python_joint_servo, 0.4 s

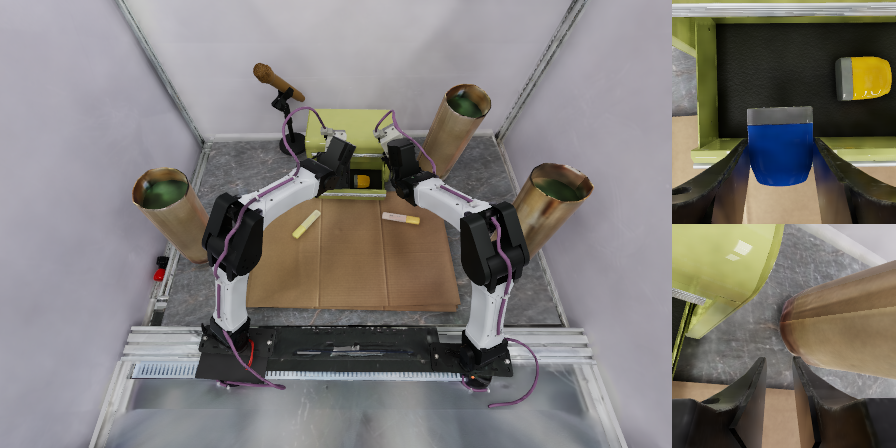R joints 26 118 86 2 28 -19, 535 -139 131, 89 -7 -45, 18 -85 49, 21. L joints -32 116 94 -25 -24 -23, 475 78 116, 74 2 -68, 2 -100 -1, 43. Camera -98 6 853, 49 7 -87, 8 -100 -3
right.servo_j([0.448, 2.053, 1.495, 0.027, 0.491, -0.332])
right.gripper.move(0.021)
left.servo_j([-0.561, 2.032, 1.638, -0.432, -0.423, -0.404])
left.gripper.move(0.043)

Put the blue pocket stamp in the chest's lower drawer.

right.gripper.move(0.020)
left.servo_j([-0.520, 2.138, 1.705, -0.288, -0.408, -0.341])
left.gripper.move(0.036)
